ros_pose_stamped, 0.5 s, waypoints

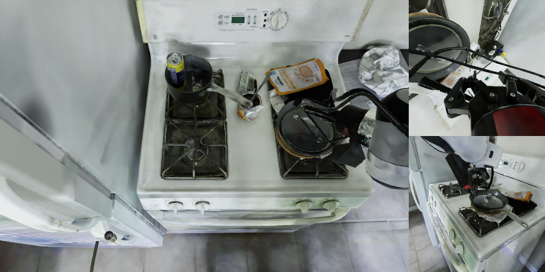R 572 31 222, 68 53 -50, -7 73 68, 66. Camera 192 325 833, 44 -3 -90, -6 -100 0
pose: {position: {x: 0.5718, y: 0.0313, z: 0.2218}, orientation: {x: 0.107, y: 0.859, z: 0.354, w: 0.353}}
gripper: {position: 0.0665}

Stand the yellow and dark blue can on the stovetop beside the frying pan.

pose: {position: {x: 0.6472, y: 0.1603, z: 0.2270}, orientation: {x: -0.011, y: 0.908, z: 0.251, w: 0.337}}
gripper: {position: 0.0728}
